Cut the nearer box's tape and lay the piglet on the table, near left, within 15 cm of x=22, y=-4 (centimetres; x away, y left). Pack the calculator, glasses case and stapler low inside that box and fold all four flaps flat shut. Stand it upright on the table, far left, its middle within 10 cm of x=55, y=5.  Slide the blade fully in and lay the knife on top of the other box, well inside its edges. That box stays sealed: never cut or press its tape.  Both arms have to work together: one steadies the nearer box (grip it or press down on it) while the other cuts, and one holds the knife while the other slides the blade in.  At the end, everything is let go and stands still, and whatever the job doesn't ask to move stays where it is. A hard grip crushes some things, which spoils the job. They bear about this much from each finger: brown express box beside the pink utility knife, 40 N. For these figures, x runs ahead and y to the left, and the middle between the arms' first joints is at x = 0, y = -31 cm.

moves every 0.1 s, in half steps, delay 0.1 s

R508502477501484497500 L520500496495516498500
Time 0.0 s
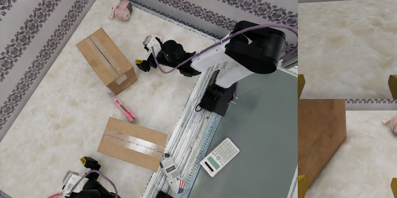C578 R487668342419538545549501587093 L418674213420543542548504587093

R516502453502466495500 L538502491490532494500
R520504431503452492500 L557502488486546491500
R520498422505444493500 L563496487486554494500
R515500413505440493500 L573502493485560492500
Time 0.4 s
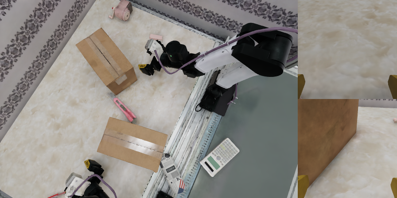C578 R490669336415540534537500593093 L422674210426547549558506581093

R515508408504436491500 L584512496483564489500
R513510405503436489500 L590516495482564487500
R515512404503438489500 L592516494482566487500
R516510401502438490500 L591512493485566488495
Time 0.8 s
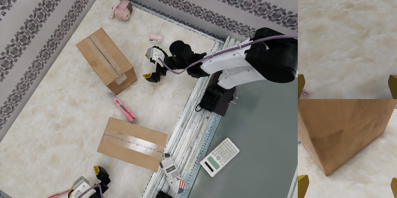C578 R491669325410543510510497599093 L431674208442554562577510563093

R515510399502436490500 L588504494485566490495
R516508397502436490500 L583492495489566492495
R512502394503434492500 L583486495492566493500
R508492396504434495494 L587486490491564491500
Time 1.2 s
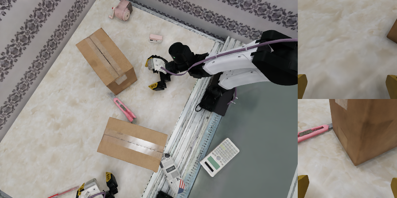C578 R494672312414549486483498598093 L441676205464563569592510539087

R505484402504434498494 L592486490493564490500
R506484404504436498495 L595488488492564489500
R509486405501438497500 L597490487493562486500
R510492404500438496500 L600494483493562483494
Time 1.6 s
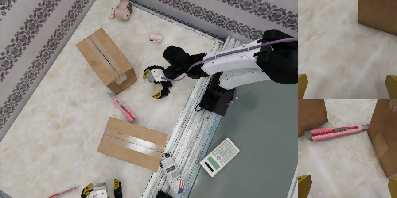C578 R495672299423552463455496589086 L450675202484569571599512510087

R512496408499440494500 L601492481492560481494
R513496409499440494500 L600488479494560480500
R513494409499440494500 L601484476492560481500
R515496408498440492494 L587486477492550481500
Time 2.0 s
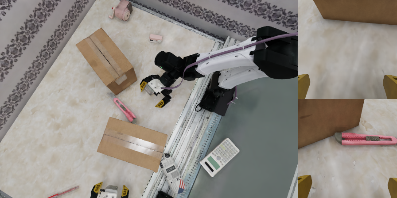C578 R495672286437555445432496573086 L460676200507574567598508481082

R517496407498440492494 L575486479492540481500
R516498410497442490500 L553486485498522483500
R514498411497444490500 L536484495501510484500
R504498414495450491500 L529484498501504486500
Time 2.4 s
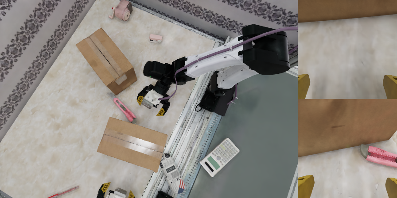C578 R495673273457558431414497551081 L467676197520576561593506463082

R499498417495454491500 L524484499501500484500
R491494428494472494500 L524486499501500484500
R486488439493486495500 L524484499501500484500
R483488441494498497500 L524484499502500483500
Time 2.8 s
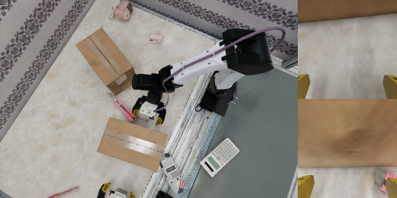C578 R493674262472560425406498534081 L467676197520577561592506462082

R467486438492504497500 L525484500502500483500
R456488435496508500500 L525488500501500486500
R448488437496512500500 L522490499502498487500
R446486436496512502500 L518492500502498490500
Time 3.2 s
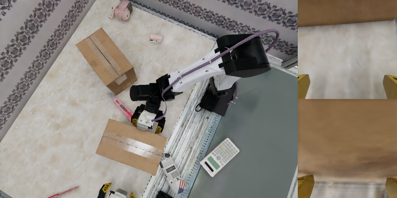C578 R492674254475559424405501532081 L468675197522576561592504462082

R446486436496512502500 L512492501503498494500
R449486441497510504500 L505494502
R455488445497508504500 L502496504
R467488463497504504500 L497496504
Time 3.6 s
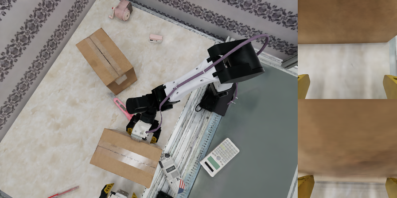C578 R487674243473560424407502536081 L470674196526575561593499462082

R477488478 L497498504
R483490507498508501500
R486490525500514500500
R485488540501530497500
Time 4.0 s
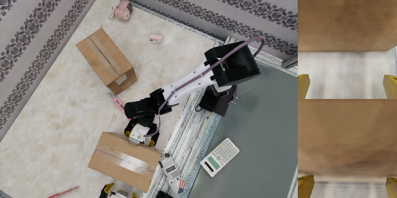C578 R485674241472560425407502537081 L470674197526574562593499462082

R486486550503542496500
R484480551503552496500
R478474548503556496500
R473476544503560496500
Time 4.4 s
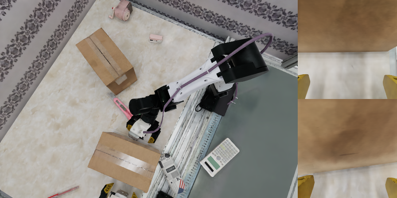C578 R485675247462563432415505552081 L470674197526574562593499462082

R474480541503562496500
R476482540503562496495
R478482536503560496495
R478480536501560497495
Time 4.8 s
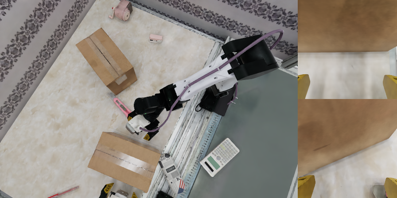C578 R483674253448567447433506574077 L470674197526574562593499462082

R479480538503562496500
R484484538503562496495
R487488539503562494500
R488486542503564494495
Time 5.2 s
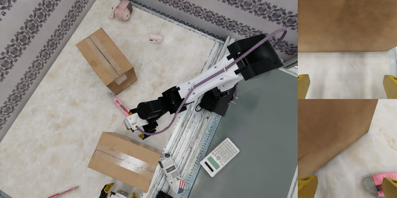C578 R481673257438570463454506589072 L470674197526574562593499462082

R487482543503566494500
R481474542505566497495
R478470539504564500500
R481476537505564497495
